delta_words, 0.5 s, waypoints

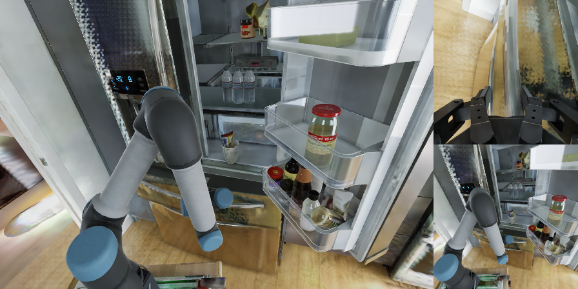R -140 818 722, -38 74 56, 30 -47 83, 43. Camera 968, -5 54 84, 100 9 0

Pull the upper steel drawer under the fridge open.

R left 35 up 1 near 101 tipaway 0 open 1
